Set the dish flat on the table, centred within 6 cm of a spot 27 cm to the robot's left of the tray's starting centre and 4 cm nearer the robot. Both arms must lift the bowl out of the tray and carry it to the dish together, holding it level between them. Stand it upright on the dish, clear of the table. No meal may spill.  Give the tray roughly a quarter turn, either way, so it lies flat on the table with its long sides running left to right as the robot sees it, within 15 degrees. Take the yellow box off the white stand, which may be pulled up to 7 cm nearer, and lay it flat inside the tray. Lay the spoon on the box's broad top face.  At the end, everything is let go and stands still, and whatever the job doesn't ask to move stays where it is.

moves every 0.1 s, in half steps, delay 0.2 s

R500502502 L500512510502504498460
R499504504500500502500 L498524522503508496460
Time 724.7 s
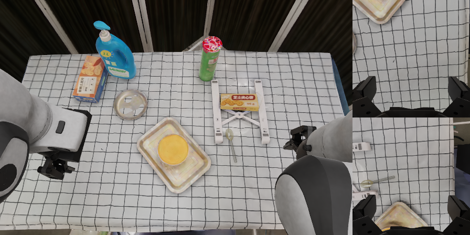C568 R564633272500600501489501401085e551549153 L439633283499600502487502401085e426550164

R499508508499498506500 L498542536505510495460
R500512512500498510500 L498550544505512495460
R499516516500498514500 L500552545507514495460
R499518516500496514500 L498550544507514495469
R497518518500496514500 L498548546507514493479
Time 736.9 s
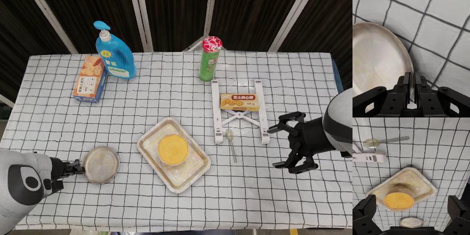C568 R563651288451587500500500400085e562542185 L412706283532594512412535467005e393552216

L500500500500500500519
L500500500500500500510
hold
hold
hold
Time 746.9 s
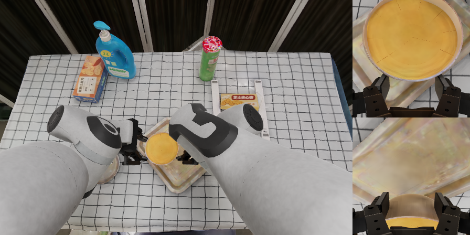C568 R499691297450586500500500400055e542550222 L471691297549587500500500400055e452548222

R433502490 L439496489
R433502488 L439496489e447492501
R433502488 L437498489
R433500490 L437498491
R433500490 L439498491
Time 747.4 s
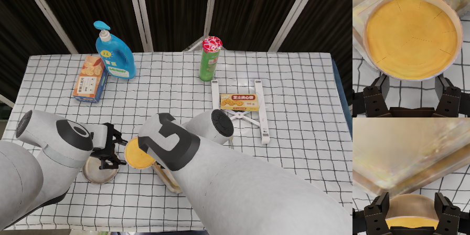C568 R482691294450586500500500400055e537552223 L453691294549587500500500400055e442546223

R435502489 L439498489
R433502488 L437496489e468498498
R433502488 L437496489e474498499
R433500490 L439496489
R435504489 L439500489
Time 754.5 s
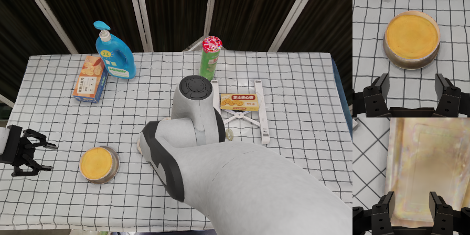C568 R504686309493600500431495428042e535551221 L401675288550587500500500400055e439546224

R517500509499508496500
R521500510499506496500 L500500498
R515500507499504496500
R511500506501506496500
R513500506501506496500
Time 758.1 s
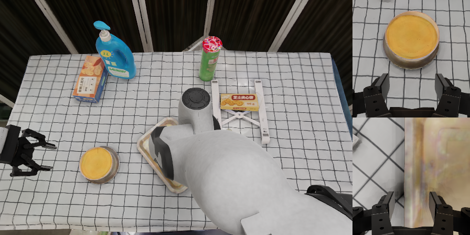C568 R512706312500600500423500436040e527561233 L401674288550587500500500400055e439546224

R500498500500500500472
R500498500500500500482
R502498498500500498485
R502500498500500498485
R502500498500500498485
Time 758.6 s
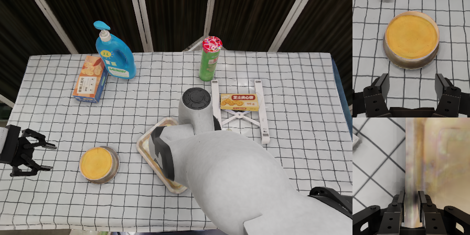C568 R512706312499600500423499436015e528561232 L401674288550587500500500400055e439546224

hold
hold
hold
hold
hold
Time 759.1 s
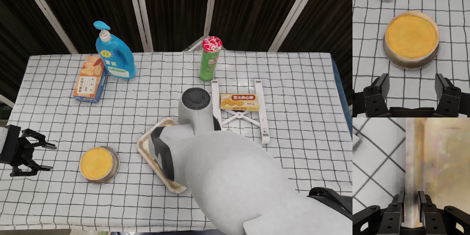C568 R512706312500600500423500436015e528561232 L401674288550587500500500400055e439546224

hold
R502494498
R500486500
R491486503500492500490
R483488505500484502490
R472496509500474502490
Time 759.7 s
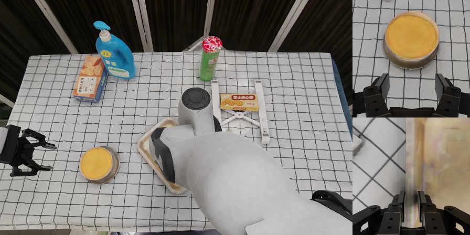C568 R512704311500600500424500435015e528560231 L401674288550587500500500400055e439546224

R466498510500466502490
R463500514500464500490
R465502512500466500490
R469502513500466500490
R469502513498466502490
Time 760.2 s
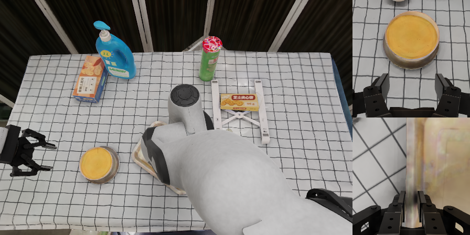C568 R504703313500600500445500416014e527560232 L401674288550587500500500400055e439546224

R471502513498466502490
R473502514500466500490
R474500510500466500490
R474500508500470502490
R483502507500480502490
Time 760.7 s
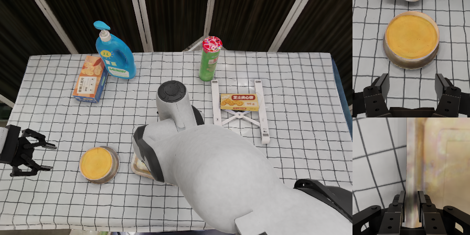C568 R497703315501600500475500403014e526562234 L401674288550587500500500400055e439546224

R489504506500484500490
R487504506500484500490
R483506505500484502490
R483504505500482502490
R491506505500490502490
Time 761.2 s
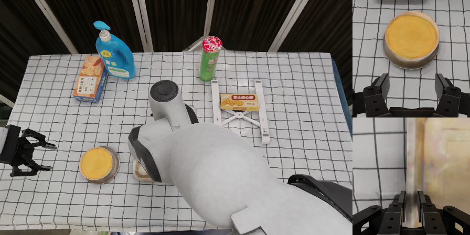C568 R493703316501600500494500400014e526564235 L401674288550587500500500400055e439546224

R495508505
R497506504
R495504503
R495502503
R495500503
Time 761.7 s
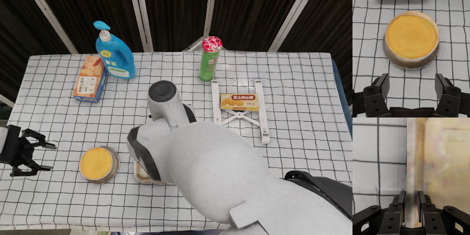C568 R492705316501600500500500400014e526564236 L401674288550587500500500400055e439546224

R495502503
R495500503
R497500504
hold
hold
R500500500500500500522
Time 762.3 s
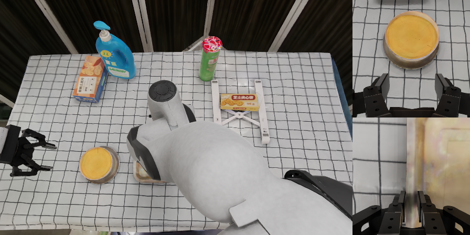C568 R492705316500600500500500400014e526565236 L401674288550587500500500400055e439546224

R500500500500500500522
R500500500500500500521
R500500498500500500512
hold
hold
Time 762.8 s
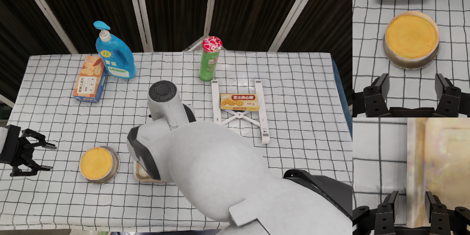C568 R491705317500600500500500400034e526565237 L401674288550587500500500400055e439546224

hold
R506472501500500500540
R511444504500500500540
R534438514498500500540
R551454523496500497536
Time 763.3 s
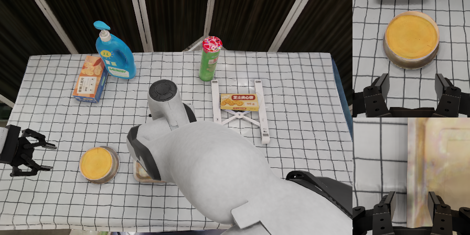C568 R492702317499600500500500400044e527564236 L401674288550587500500500400055e439546224

R562480531494500497527
R557482532494500499518
R555488532496502499508
R559492533496502499500
R560496531496500499500
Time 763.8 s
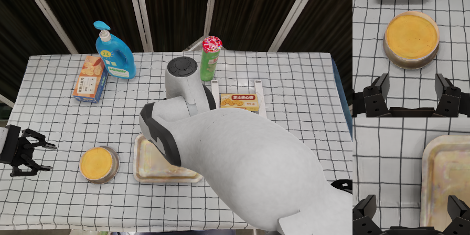C568 R505692324500600497499497400085e534560234 L401674288550587500500500400055e439546224

R557494532496502501500
R559494533496502501500
R559496533494500499500
R557496534494500499500
R557494534496502499500
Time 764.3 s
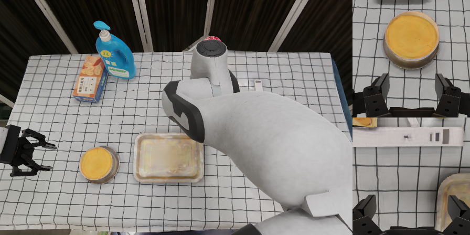C568 R522690332499600493498493400085e539561238 L401674288550587500500500400055e439546224

R559494533496502501500
R559494533494500501500
R559496535
R557496536496502499500
R559496533496502499500
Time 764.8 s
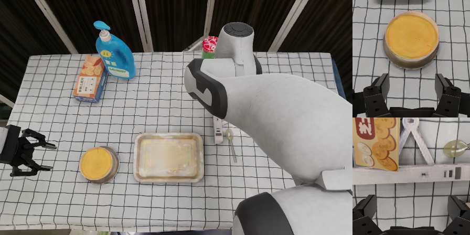C568 R538688340499599489497489401085e543565244 L401674288550587500500500400055e439546224

R559494533494502499500
R535496520
R527496519
R529498519498500500500
R541498521
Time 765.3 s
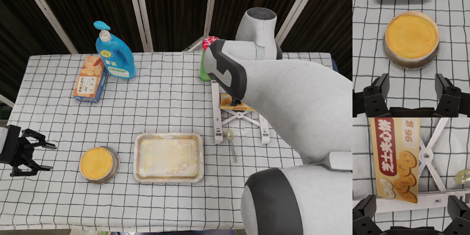C568 R551687347499599486495486401085e548570249 L401674288550587500500500400055e439546224

R526500513
R512498510498500500500
R510498510
R522498512
R521500510498500498500
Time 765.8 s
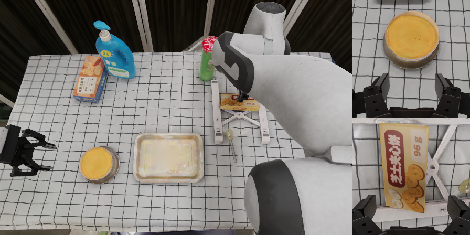C568 R557686351498599484495484401085e550573252 L401674288550587500500500400055e439546224

R513500508
R511500508
R515500507498502500500
R517498507
R509500506
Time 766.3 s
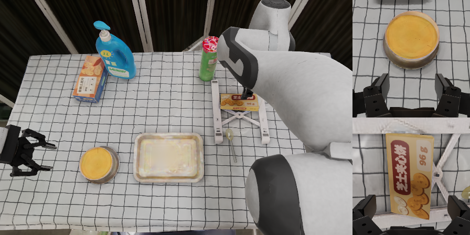C568 R561686353499599483495483402085e551575254 L401674288550587500500500400055e439546224

R502502502
hold
hold
hold
hold
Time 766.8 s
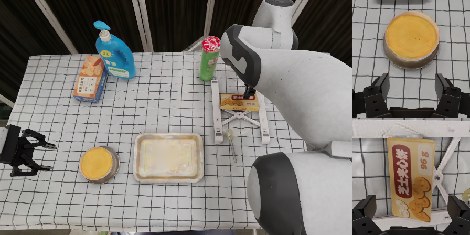C568 R562685353498598483495483402085e552576254 L401674288550587500500500400055e439546224

R502514498
R501528496
R499550494500498498500
R497558491
R499536494
R501528496
R499526496
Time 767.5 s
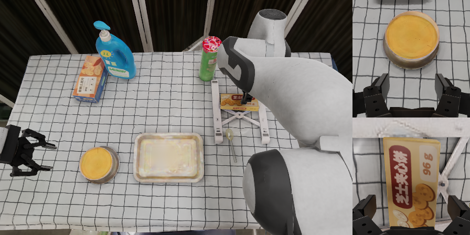C568 R562696352499598482495482402085e551579256 L401674288550587500500500400055e439546224

R497538493
R499526496
R500514498
R500512498
R499518496
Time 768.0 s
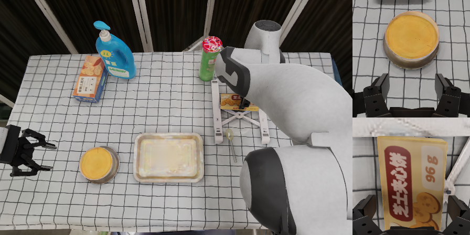C568 R562702351500598483495483402085e551582258 L401674288550587500500500400055e439546224

R498520498
R498514498
R498514498
R498514498
R498512500
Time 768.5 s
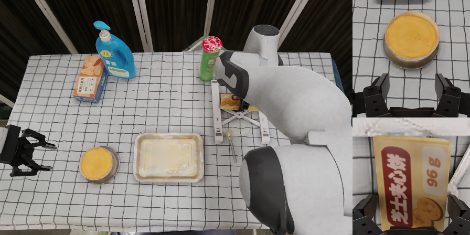C568 R562706350500598483495483402085e551583259 L401674288550587500500500400055e439546224

R500504500
hold
hold
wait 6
R500500500500498500460
R500500500500498500460
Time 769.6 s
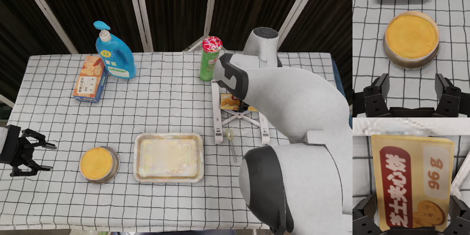C568 R562708350499598483495483402085e551584259 L401674288550587500500500400055e439546224

R500500500500500500460
R500502498498500500460
R500502498498500500460
R500502498498500500460
R500502500500500500460
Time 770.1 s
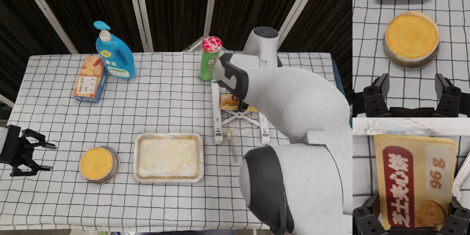C568 R562708350499598483496483402071e551583259 L401674288550587500500500400055e439546224

R500486500
R500470500
R500446500
R500432500
R500450498
R502472498
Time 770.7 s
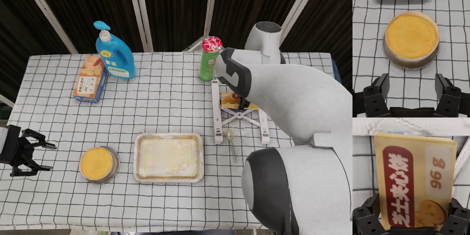C568 R562701350499598482496482402071e552581257 L401674288550587500500500400055e439546224

R502490500
R502492500
R500492502
R500494500
R500494500
R500494500
R500494500
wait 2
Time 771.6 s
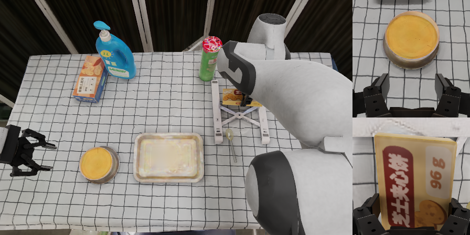C568 R562696350499598482496482402071e552577255 L401674288550587500500500400055e439546224

hold
R488500490
R475500481502500498490
R457502468504498499490
R450502461506498499490
R449504457506500501490
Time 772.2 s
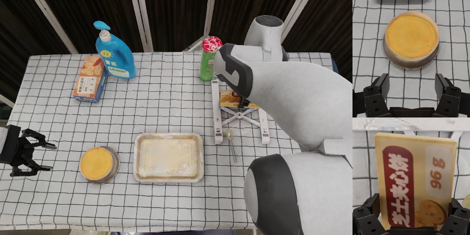C568 R558696347500599483496483402071e550575253 L401674288550587500500500400055e439546224

R452502459506500501490
R450502461506500501490
R448502462506500499490
R448502460506498499490
R450502461
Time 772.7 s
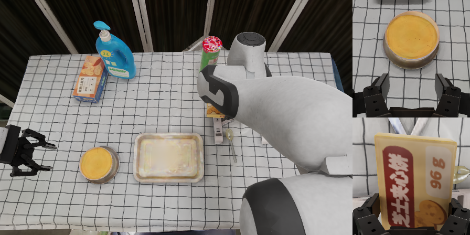C568 R545696336500599488497488401071e546567246 L401674288550587500500500400055e439546224

R452502459506500501490
R450502461506500501490
R448502458506500499490
R448500460506500499490
R450500463506498499490
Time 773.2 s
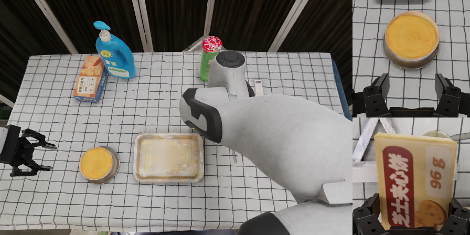C568 R531697325500600492498492400071e542561239 L401674288550587500500500400055e439546224

R452502461506498501490
R452502463506500501490
R450502461506500501490
R448500460506500499490
R448500460506500499490
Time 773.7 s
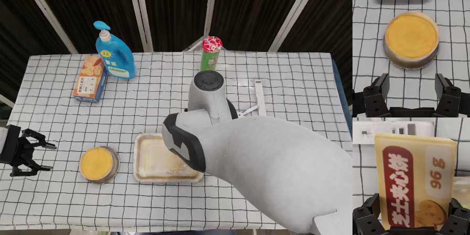C568 R517697315500600497499497400071e538557232 L401674288550587500500500400055e439546224

R450502461
R450502463506498501490
R449504465506498499490
R450508461506500499490
R455516466
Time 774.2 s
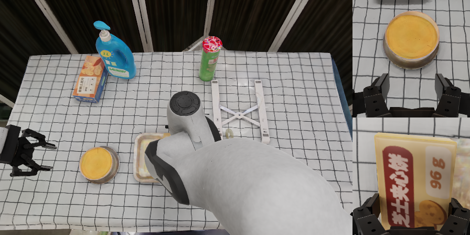C568 R503698304500600501500501400071e535555227 L401674288550587500500500400055e439546224

R464518475506500501490
R474518483
R484522489
R492524497
R493524503
